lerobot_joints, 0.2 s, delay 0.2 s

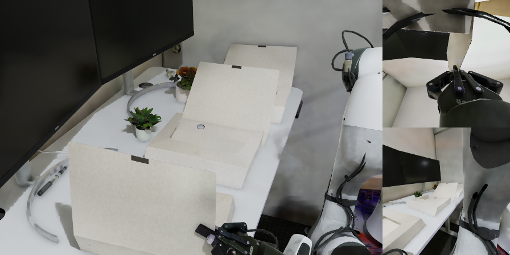R joints 51 30 21 -124 -130 70 149, 429 510 165, 90 7 43, -6 100 -3, 2. Camera 242 1088 745, 30 -81 -50, -94 -35 1
{"j1.pos": 50.6, "j2.pos": 29.8, "j3.pos": 20.8, "j4.pos": -124.4, "j5.pos": -130.1, "j6.pos": 70.1, "j7.pos": 148.5, "grip.pos": 2}

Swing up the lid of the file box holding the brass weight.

{"j1.pos": 47.7, "j2.pos": 29.0, "j3.pos": 23.7, "j4.pos": -126.9, "j5.pos": -127.4, "j6.pos": 66.9, "j7.pos": 155.1, "grip.pos": 0}
